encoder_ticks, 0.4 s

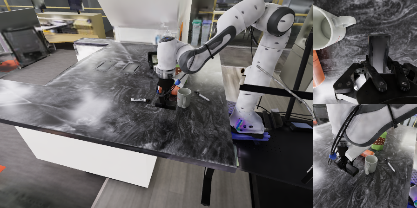R joints 2 -4 28 -126 3 123 27, 446 268 77, -2 1 -100, 0 100 1, 47. Camera 227 989 622, 29 -75 -59, -94 -35 0
2076,2006,2365,611,2084,3450,2360,47

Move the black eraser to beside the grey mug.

2115,1868,2381,490,2147,3455,2386,7
